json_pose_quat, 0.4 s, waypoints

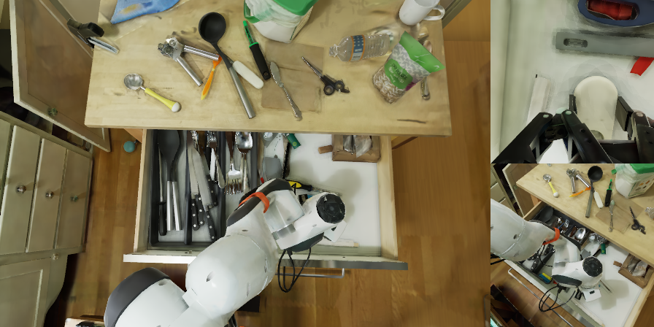R 457 -384 42, -5 3 -100, 97 24 -4, 49. Camera 412 -212 1127, 19 2 -98, 10 -100 0
{"arm": {"position": [0.457, -0.384, 0.042], "rotation": [0.029, -0.618, -0.785, 0.005], "gripper": 0.049}}

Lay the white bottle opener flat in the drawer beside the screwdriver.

{"arm": {"position": [0.468, -0.389, 0.037], "rotation": [0.012, -0.614, -0.789, -0.005], "gripper": 0.009}}
